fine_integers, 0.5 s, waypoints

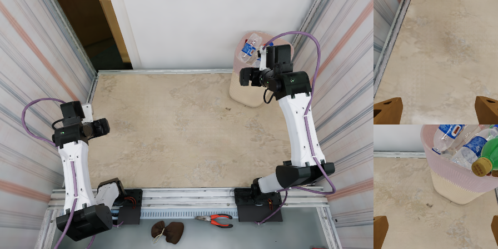R 373 -266 384, 75 -1 -66, 1 -100 3, 92. L 231 377 238, 54 17 -83, 30 -95 0, 63. Camera -166 0 962, 49 0 -87, -1 -100 -1
37339,-26642,38375,28422,376,12857,9163,23055,37706,23751,-28871,-4415,-8869,6309

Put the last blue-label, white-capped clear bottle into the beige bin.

30856,-25577,33507,28464,22,13037,9250,23038,37708,23742,-28868,-4392,-8844,6416
